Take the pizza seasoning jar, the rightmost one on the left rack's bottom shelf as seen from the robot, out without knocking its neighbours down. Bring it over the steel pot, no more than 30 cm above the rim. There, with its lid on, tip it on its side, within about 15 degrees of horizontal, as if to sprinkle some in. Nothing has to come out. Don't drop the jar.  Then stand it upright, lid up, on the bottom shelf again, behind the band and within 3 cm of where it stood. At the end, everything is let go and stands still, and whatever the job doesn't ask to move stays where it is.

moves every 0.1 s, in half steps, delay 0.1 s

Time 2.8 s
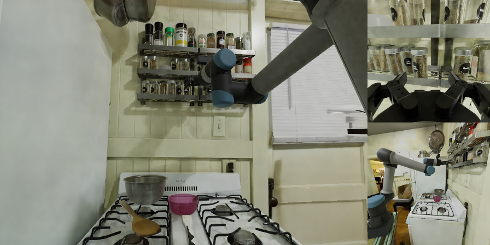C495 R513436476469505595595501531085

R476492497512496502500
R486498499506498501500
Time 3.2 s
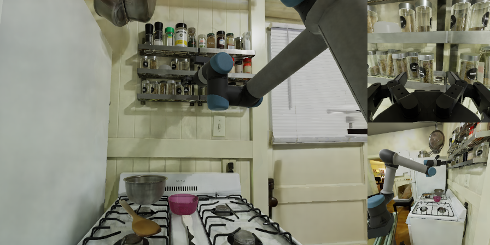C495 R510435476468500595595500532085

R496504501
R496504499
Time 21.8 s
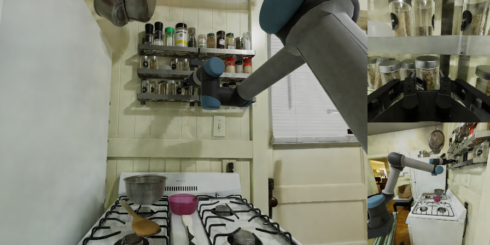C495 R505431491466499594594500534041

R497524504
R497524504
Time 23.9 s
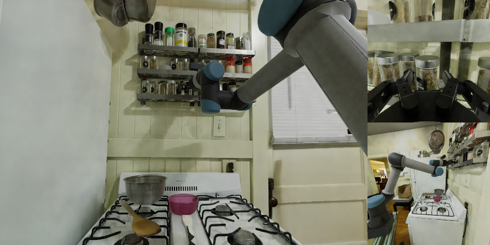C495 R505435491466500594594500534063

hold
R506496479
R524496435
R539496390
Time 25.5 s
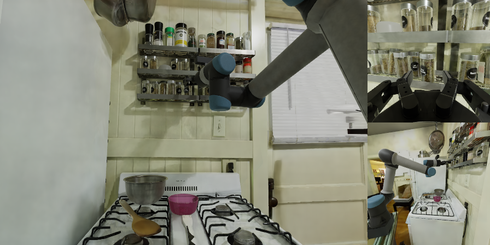C495 R511435475466500594594500534062

hold
hold
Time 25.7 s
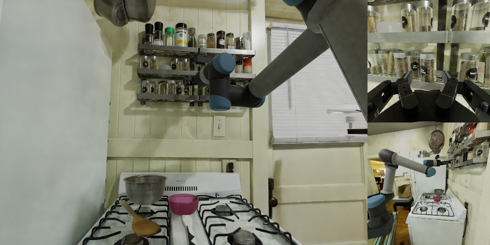C495 R511435475466500594594500534062

hold
hold
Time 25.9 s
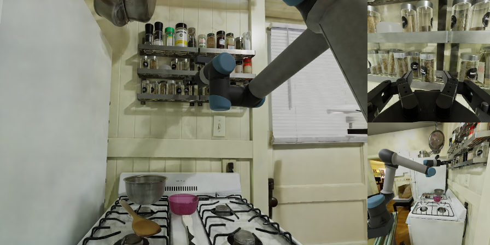C495 R511435475466500594594500534062

hold
hold
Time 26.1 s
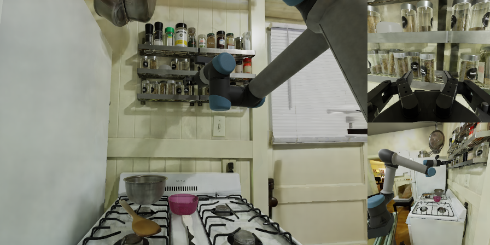C495 R511435475466500594594500534062

hold
hold
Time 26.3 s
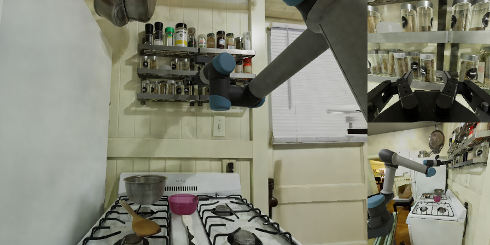C495 R511435475466500594594500534062

hold
hold
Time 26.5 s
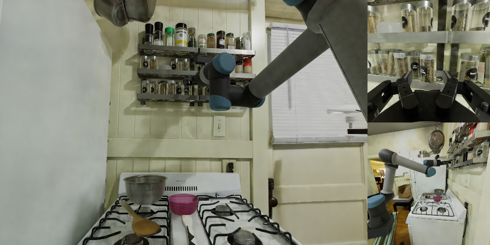C495 R511435475466500594594500534062

hold
hold
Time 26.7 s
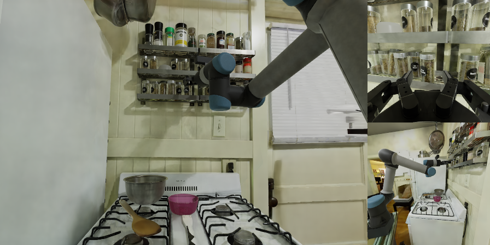C495 R511435475466500594594500534062

done
